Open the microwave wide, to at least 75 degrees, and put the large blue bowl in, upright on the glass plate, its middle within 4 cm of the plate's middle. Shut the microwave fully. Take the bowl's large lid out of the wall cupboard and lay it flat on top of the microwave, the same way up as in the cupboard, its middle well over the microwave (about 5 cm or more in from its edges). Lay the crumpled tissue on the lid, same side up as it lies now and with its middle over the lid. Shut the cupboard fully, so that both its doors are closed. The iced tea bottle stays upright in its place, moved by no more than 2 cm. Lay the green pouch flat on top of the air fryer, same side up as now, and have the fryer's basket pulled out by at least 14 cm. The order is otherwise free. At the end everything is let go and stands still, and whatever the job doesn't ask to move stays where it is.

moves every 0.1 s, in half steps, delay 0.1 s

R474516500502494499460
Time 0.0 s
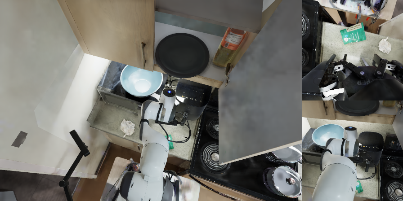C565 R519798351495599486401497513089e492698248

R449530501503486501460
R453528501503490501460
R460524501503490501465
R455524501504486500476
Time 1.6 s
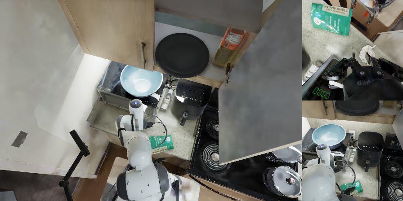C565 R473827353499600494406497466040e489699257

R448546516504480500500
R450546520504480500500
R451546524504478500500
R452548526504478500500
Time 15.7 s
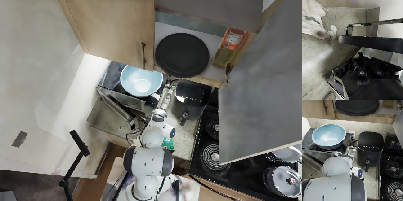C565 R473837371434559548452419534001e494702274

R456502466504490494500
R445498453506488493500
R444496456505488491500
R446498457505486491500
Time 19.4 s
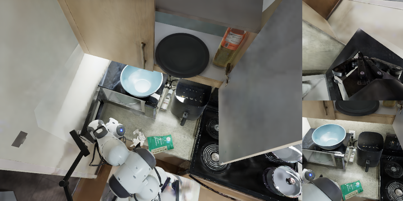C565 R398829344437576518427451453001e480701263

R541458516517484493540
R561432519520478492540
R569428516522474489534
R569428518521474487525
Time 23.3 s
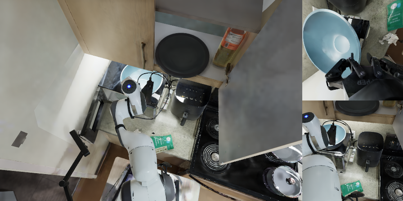C565 R478766387505594533485534407049e494698247

R502518510
R502516510
R501512508
R500514506
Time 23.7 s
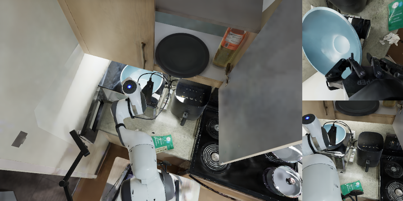C565 R478769388505594533485534407049e494698248

R500510506
R501504504
R501500504
hold
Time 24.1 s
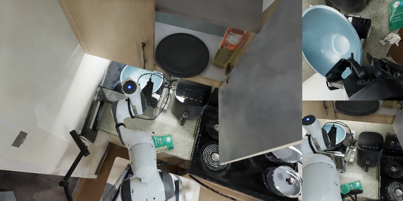C565 R477771389505594534485534407049e493698249

hold
R501500502499500498460
R501500502500500500460
R500500500500502500460
R500500500500500500466
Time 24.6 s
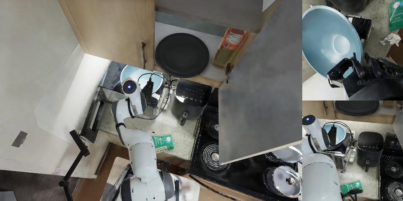C565 R478771389506594533484534407025e493698249

R498500501500500500476
R500500500500500500486
R500500500500500500495
R500498500500500500495
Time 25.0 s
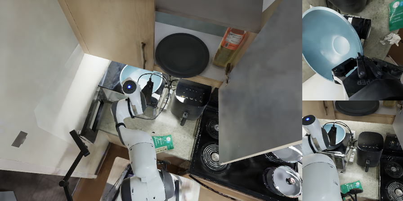C565 R478771389506594533484534407006e493698249

R500498500500500500495
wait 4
R500476500
R500452500
R500458500
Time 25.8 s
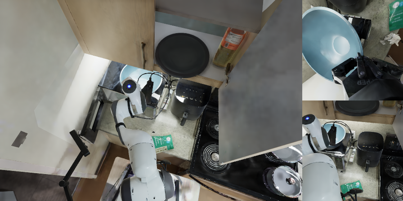C565 R478767390506594534484534407005e493698249

R499486496
R498510501
R499506503
hold
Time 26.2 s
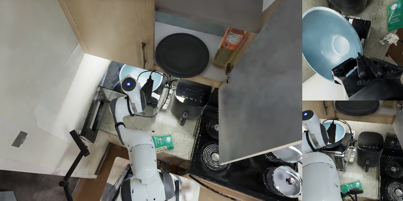C565 R478765389506594533485534407006e494698248

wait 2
R481500475
R466500451
R464500448
R469498450500502500495
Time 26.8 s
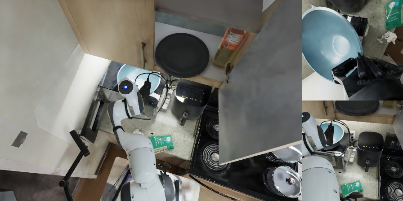C565 R472764382505594533485534407006e494698243

R470502452
R457502440499504498495
R471498454
R477500458
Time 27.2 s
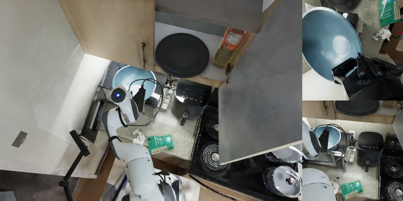C565 R465764372506594533483534407006e494699235

R472504455
R455502436
R470498452
R477500458500504500495
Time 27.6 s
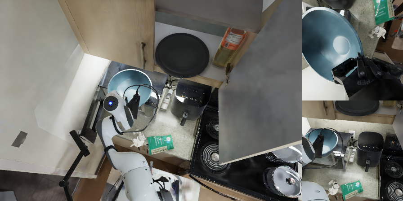C565 R458764362507594533483534407006e495701227

R469504454
R453502437
R471498454
R477500459
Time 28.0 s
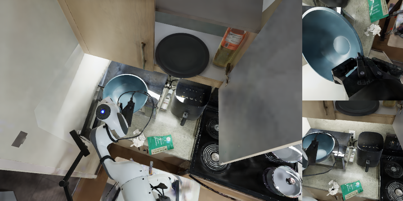C565 R451764352507594533482534408006e496703221

R470504456500504500495
R455500436
R473498453
R477504459
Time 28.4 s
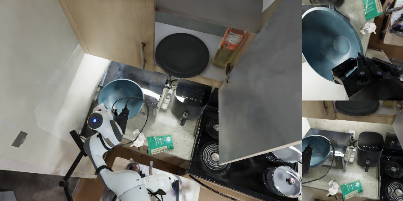C565 R444764342508594534480534408006e497706215

R472512455
R456512438
R473504455
R492532480
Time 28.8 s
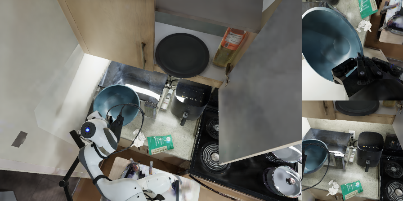C565 R437765333508594534480534408006e498708211

R501562491498498501495
R495582487500494500495
R496546489
R503538497503496501495
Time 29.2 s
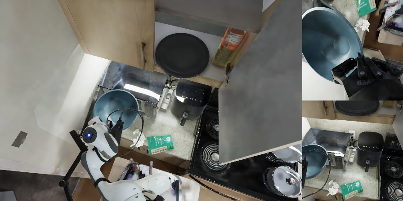C565 R436778331507594533483534407006e499709210

R508550503500496500495
R510580504500492500495
R506556504
R503546503501496502495
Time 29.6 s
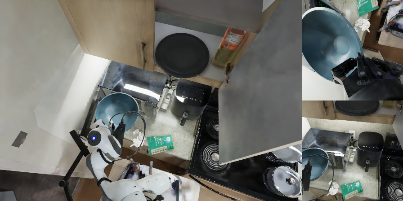C565 R438789332505594534486534407006e499708210

R505554502500494500495
R508578503500492500495
R506556504
R505548507502496499495
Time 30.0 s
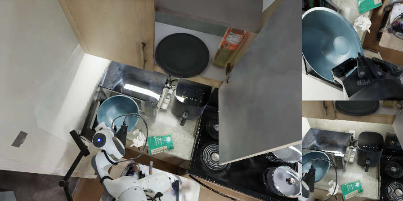C565 R439801332503594533490533406006e498707213

R506554509
R508580510500494500495
R506554509
R495538526502500499495
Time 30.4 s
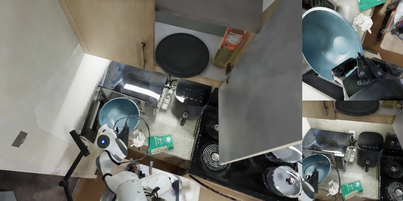C565 R440813333502594533493533406006e494704220

R491538542501506497495
R489544543
R485528553500508500495
R479504560502514499495
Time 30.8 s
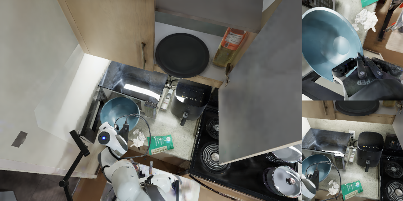C565 R438820341504594533489533406006e487700232

R482500548501510497495
R486506551497510499495
R486502557500512500495
R485502549502510499495
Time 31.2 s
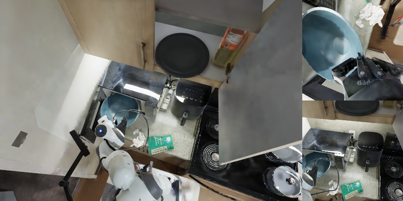C565 R434820352507594533481534408006e482699244

R491506553499510498495
R497504551499510498495
R495500569499512498495
R499502574500510500495
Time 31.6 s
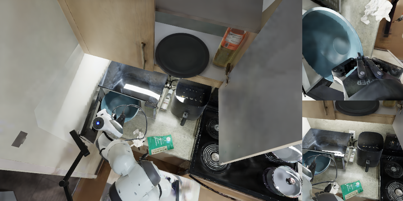C565 R432820364509594532474533409006e481700257

R506504569501508497495
R506502564501508497495
R512504564499506498495
R516504567500504500495
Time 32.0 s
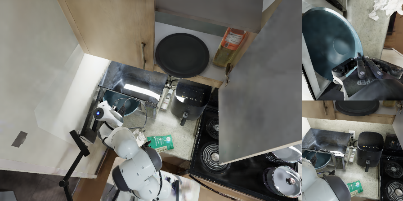C565 R434821377511594532469533411006e484702271

R522504567
R520502561499502498495
R513502538
R510502530
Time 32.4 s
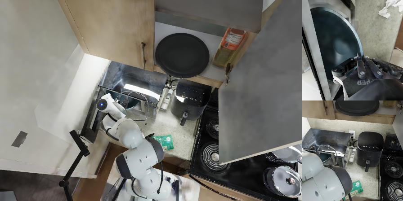C565 R438822390511594531467533412006e486705280

R508502527501502497495
R511502532
R509504529
R504502516
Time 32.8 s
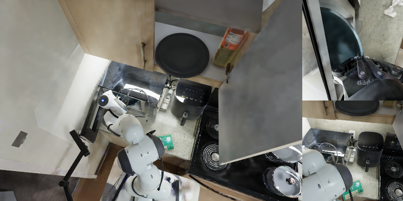C565 R439822395512594531466534412006e487706284

R505506507
R502512506
R502516506
R501516508
